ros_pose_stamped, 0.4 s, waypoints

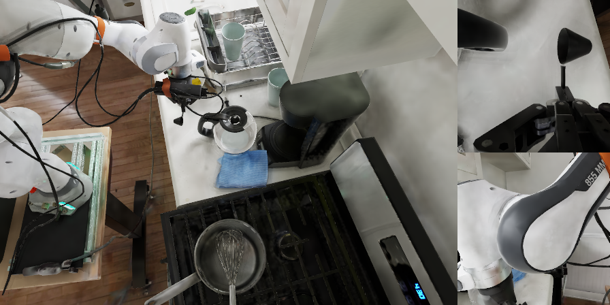R 432 221 74, -6 -16 -99, -98 20 3, 3. Camera 536 -408 958, 4 44 -90, 99 -10 0
pose: {position: {x: 0.4321, y: 0.2206, z: 0.0743}, orientation: {x: 0.631, y: -0.771, z: 0.043, w: 0.075}}
gripper: {position: 0.0028}

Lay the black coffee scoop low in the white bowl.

pose: {position: {x: 0.4131, y: 0.2421, z: 0.1167}, orientation: {x: 0.431, y: -0.903, z: -0.008, w: -0.002}}
gripper: {position: 0.0000}
